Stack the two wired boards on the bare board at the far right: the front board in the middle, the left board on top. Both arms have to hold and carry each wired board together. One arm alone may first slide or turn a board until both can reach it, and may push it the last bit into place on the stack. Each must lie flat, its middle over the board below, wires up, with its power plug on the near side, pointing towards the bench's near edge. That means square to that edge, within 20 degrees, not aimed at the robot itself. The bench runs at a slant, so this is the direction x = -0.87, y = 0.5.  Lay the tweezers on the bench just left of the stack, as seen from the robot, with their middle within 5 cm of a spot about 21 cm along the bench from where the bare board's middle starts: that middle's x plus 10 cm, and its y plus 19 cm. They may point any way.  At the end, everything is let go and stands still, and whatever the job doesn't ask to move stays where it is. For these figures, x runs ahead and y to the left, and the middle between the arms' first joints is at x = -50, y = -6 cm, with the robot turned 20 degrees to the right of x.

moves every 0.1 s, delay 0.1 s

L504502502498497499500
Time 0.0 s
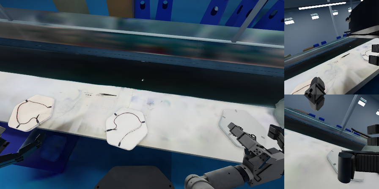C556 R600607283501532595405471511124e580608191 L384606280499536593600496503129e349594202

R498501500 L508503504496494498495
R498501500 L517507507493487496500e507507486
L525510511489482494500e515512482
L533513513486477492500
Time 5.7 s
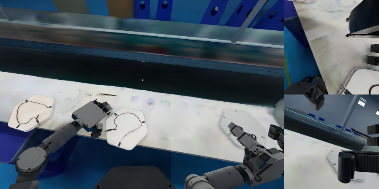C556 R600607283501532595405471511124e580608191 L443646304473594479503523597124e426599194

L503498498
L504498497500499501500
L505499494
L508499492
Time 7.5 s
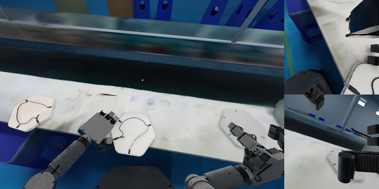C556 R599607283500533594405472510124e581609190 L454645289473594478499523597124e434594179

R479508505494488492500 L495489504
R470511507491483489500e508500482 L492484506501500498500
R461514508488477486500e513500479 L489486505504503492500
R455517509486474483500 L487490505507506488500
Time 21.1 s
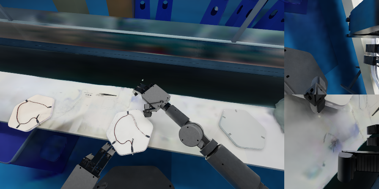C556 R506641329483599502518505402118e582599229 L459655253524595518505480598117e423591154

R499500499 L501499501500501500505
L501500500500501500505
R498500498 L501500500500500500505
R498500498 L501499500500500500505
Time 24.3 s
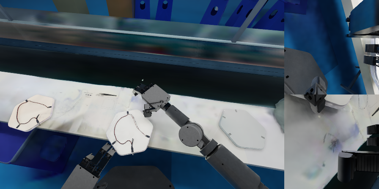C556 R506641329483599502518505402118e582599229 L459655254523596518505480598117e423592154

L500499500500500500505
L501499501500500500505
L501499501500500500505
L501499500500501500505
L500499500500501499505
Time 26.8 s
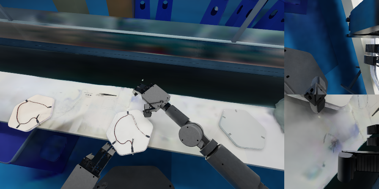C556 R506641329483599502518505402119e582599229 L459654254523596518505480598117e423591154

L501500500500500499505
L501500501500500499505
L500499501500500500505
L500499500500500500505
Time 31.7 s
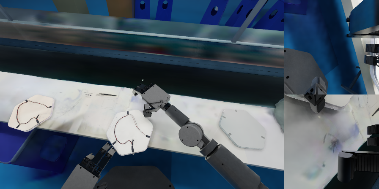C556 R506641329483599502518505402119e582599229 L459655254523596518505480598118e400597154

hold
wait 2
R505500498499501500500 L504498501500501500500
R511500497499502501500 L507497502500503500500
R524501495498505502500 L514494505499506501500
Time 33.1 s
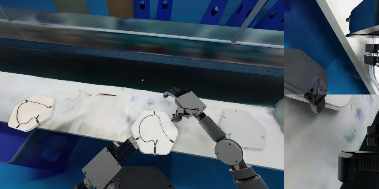C556 R551642322476597503489500401118e590607203 L484647263518598506535487593117e402603169

R549503487498508505500 L534489510499509503505
R548502486498508505500 L535489509500509504506
R547502485499508504500 L536488509500508504506
R546502485499508504500 L536488508500508504506
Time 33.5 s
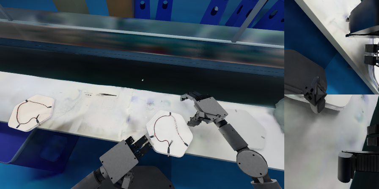C556 R572642317472596505476498403118e600607195 L498643267514599502547491588116e403605182

R546502485498507505500 L537488507500508503506
R544502485498507505500 L537489505500507503506
R545502484499507505505 L539487504500507503506
R543502485499506505505e551480486 L538488503500506503507
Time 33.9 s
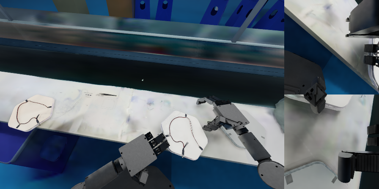C556 R592643311467594507466495406117e616603188 L514639269509600500557495582115e409603197

R543501484499505504505 L539488503501506504507
R542501484499505504505 L540489501500505503507
R542501485500504503505 L540492499500505502507
R540501487500503502505 L539494497500504501507
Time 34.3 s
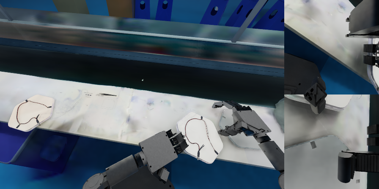C556 R611643305462592510460493409116e636592184 L531636270504600499563498577114e421597207

R539501487500503501506 L538495496500503501507
R531502489500502498506e529473504 L530503495498501500508
R522503492500501496506e523477506 L520513495497500500508
R511505495499501494506 L511519496495499499508
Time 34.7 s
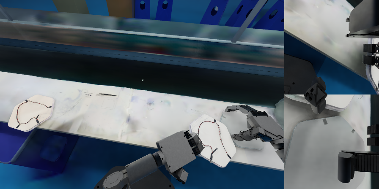C556 R624644301465593511457495410115e646583184 L543638269502600499565500576114e434589209

R504505498500500491506 L505521496494498499507
R499503499500500492505e497503498 L501520497495498500507
R498502500500500491505e496504497 L500516498495498500507
R497499500500500494500 L498512498496498500506
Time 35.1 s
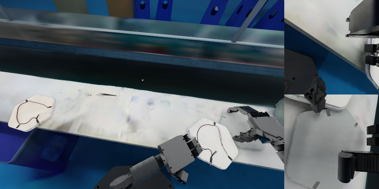C556 R625646301480597511456501410119e647583183 L543648267502600491563506577118e440584209

R498498500500500495500 L497507499497498500505
R502498500500500495500 L494506499
R503499500500501497500 L491505499
R506498500 L488502500499500501500
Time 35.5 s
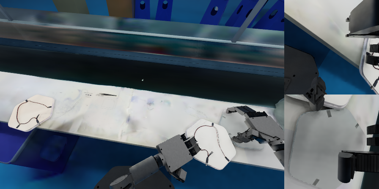C556 R625645300486598511456504410123e645584182 L542649267503599488562507578123e439585209

R507498500 L488500500
R507494500 L485495500
R507489500 L483489499
R499485499500498499500 L481484500
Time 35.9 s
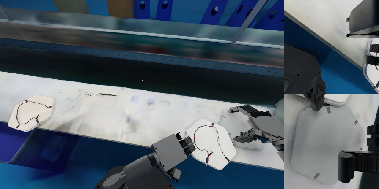C556 R628642301485598511456504410123e646583181 L536646267503599487562509578123e429592208

R492484498500497499500 L479481500
R478489495500495499491 L474481503
R466493493499492499491 L470480507502499502500
R455497490499490499493e502499500 L463481515503497503500
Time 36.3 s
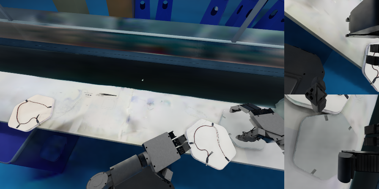C556 R620637299488599510463505407111e646582179 L525637267502599487561509579124e412597214

R448500489500488498490 L458483520503496504500
R446502488499487498490 L452486526504494505500
R447501488499488498491 L449486529504494505500e457488526
R447501488500488499491 L449485529503494505500
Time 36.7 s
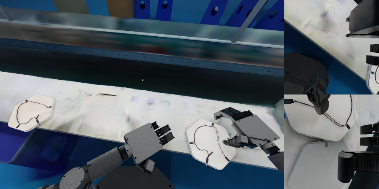C556 R598638293491599507481505402088e647583181 L506630276497600492554509583124e393593226

R447501489500488499492 L449486529503493505500
R447500489499488498490e506500525 L454488526503494505500
R445500489499487499491e506500531 L459490524503495504500
R448501489499488499490 L473493517502497503500
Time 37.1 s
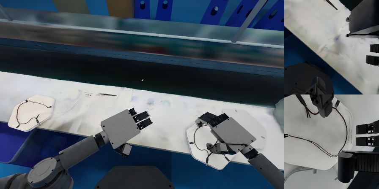C556 R574639287491600504500504400067e646585189 L486625287491599495546509588124e379587234

R447501490500488498491 L482495510501498502500e486485512
R455505491500490499493 L492497504e492488509
R463509493499492499495 L498498502
R477513496499495499500
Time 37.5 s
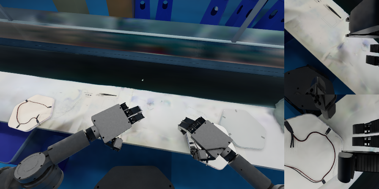C556 R555641283494600503516504401049e644587199 L482623289489599495545509589124e374583237

R487515498500497500500
R495513499
R499509500 Le499494505
R500504500 Le499494505
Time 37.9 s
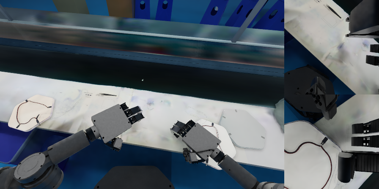C556 R551646282494600502518503402050e640591199 L482624289490599495545509589124e374582237

hold
hold
hold
hold
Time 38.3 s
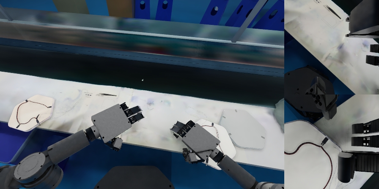C556 R551647282494600502518503402050e640592198 L481623289489599496545509589124e374581238

hold
hold
hold
R499496501
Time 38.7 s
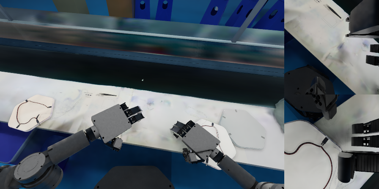C556 R551647282494600502518503402050e640591199 L481623289489599496545509589124e374581238

R498492501
R496484501
R494477501
R494474501
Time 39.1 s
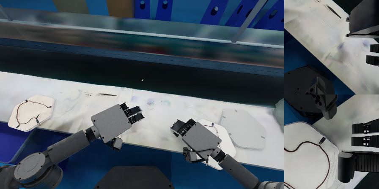C556 R550640283494600503518504402050e643588204 L481623289489599496545509589124e374581238

R494474501
R496482501
R498489501
R499495500
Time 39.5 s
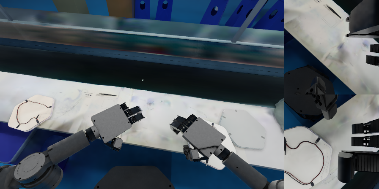C556 R548632283494600503518504402050e645584210 L481623289489599496545509589124e374581238

R499498500e499502497
hold
hold
hold
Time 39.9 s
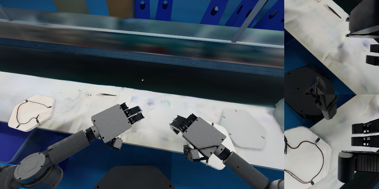C556 R547632283494600503518504402050e645584210 L481623289489599496545509589124e374581238

R500501500e499502497
R500502500e496507491
R500502499499500499500e492511485
Re490513481
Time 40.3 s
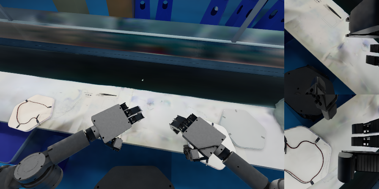C556 R548632283496600503519504402050e644586207 L481623289489599496545509589124e374581238

R499498499499500502500e491511482
R499497499e494507487
Re497503494
hold
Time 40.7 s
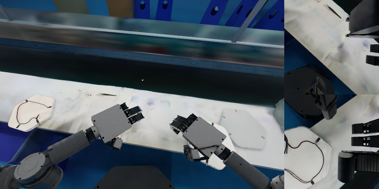C556 R547631283494600502519503402050e641590202 L481623289489599496545509589124e373581238

hold
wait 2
R501503500 L493500502500499500500
R502506499 L487501503500498500500
R503512498501499500500 L471503506499496501500
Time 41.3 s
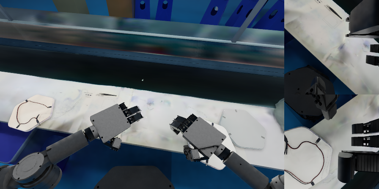C556 R548633282494600502519503402050e640591200 L479624290489599496544509590124e370580238

R504517497 L458503509499495502500
R506522496 L446503513499493502500
R508524496500499500500 L440504513499492502500
R507524495501498500500 L437504514499492503500
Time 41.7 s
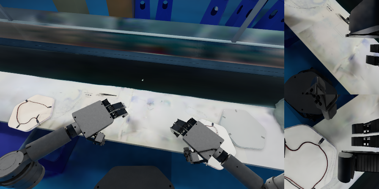C556 R550641281494600502520504402050e637593194 L457625295487599493534511593124e357577233

R507525495 L438504513499492503500
R508522496500499500500 L438504514499492502500
R508517497 L437505513498492502500
R510510499500499500500 L437504513498492503500
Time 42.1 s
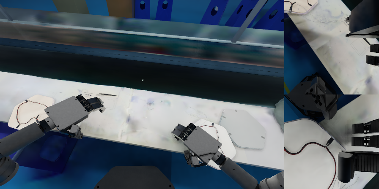C556 R554650280494600503522504402050e633596187 L431627300485598488522515596124e343571224

R512506500 L437504513499492503500
R514502501500498500500 L439504513499492502500
R516501501 L437505513499492503500
R518500503501498500500 L439504513499492503500
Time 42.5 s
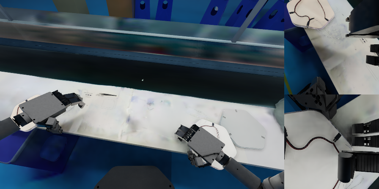C556 R560652280494600503524504403051e633595186 L404628305484598485510517598124e334566215

R519500504501497500500 L438504512498492502500
R519500504500496500500 L439504512498492502500
R520500504500497499500 L437505512498492503500
R521500504500497499500 L438505512498492502500
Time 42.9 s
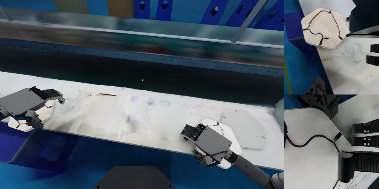C556 R567652281493600502529504404050e636593187 L378629310482596481498519598124e329563209

R521501503500497500500 L439504512499492502500
R521500504501497500500 L439505511499492502500
R520500504500497500500 L439505512498492502500
R520499504500496499500 L441504512498492502500
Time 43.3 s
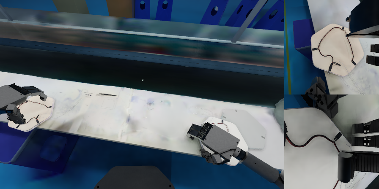C556 R575652282492600502533504406049e639591189 L351632315483595476485522596125e328563207

R521498504501496499500 L441502513499492502500
R521497504500497500500 L440502514499492502500
R520496504500497500500 L440503514499493501500
R521496505501497500500 L447502512499493501500e511510518
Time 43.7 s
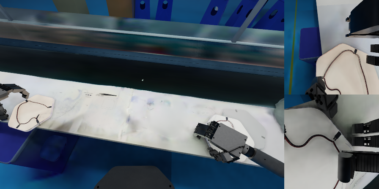C556 R585651284494600502538504408051e642588192 L324633320482594472473523593125e330564211

R520495504500497500500 L455501511499494501500
R519495504500497500500 L469502507499496502500
R521496505501497500500 L483500506
R521496505500497500500 L492500503
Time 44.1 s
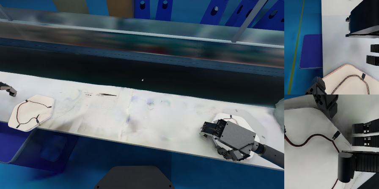C556 R593650286494600502543504410051e644586197 L309634323482594469466524591124e334566217

R520497505500497500500
R520498505
R520499506500498500500
R517499505
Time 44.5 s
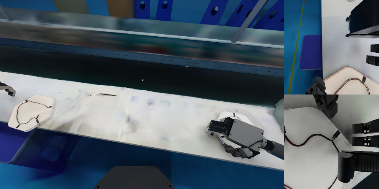C556 R601649288493600501546504411051e645584202 L309634323482594470466523591124e334566219

R515498506
R509499504
R506500503
R503499502
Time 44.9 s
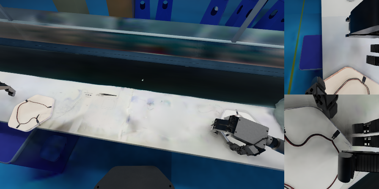C556 R606649290493600501546504411051e645583205 L309634323482594470466523591124e334566219

R501499501
hold
hold
hold
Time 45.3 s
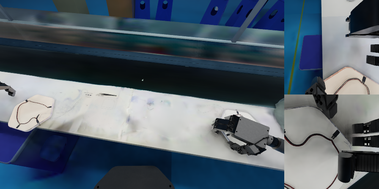C556 R606649290493600501546504411051e646583206 L309634323482594470466523591124e335567219

R498499499 L500503499
R497498499 L501505499
R492494498 L501510500
R488490497500501500500 L501514499
R482483497500503500520 L502518499
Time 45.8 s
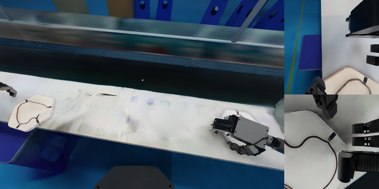C556 R603646289494600501546504411051e647582202 L309637323482594470467523591124e336569220

R477477497500504500520 L501521498500499499500
R473473496500505499535 L503518498
R471470497500506499528 L503514498
R474472497500506500532 L505509496
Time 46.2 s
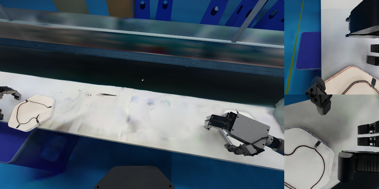C556 R592634288494600502539504408094e651578195 L310645322483594470466523591124e339572221

R477475498500505500522 L506505494
R484483498500503500517 L507503489499499500500
R490490499501502500509 L507501486499498500500
R495496500 L506501482500497501500
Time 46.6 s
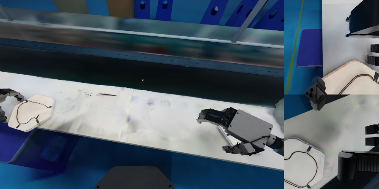C556 R585626288493600503533505406121e654574192 L314646319484594469465524591125e337573215

L507502479500495501500
L508503476499495500500
L509503475499495500500
L511502476499494500500
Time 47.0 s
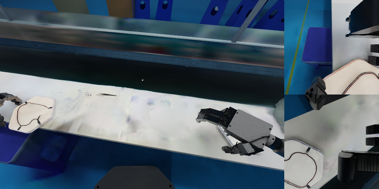C556 R584625288493600503533506406121e654574192 L317645310485594469458523588124e332572203

L512502476499494500500
L509502480500495500500e494498481
L509503482500496500500
L506502487
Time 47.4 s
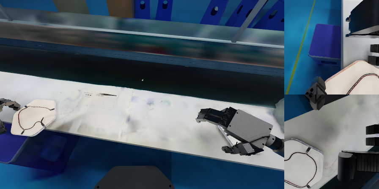C556 R584625288493600503533506406121e654574192 L321645302488594468451523584125e329571195

L504501493
L502501496
L501501498e498495501
Le498495502
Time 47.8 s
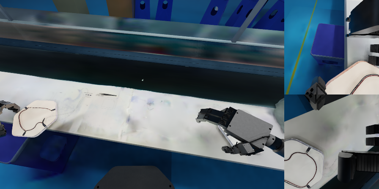C556 R584625288493600503533506406121e654574192 L323645301490594468451523584124e328570193

hold
hold
hold
hold
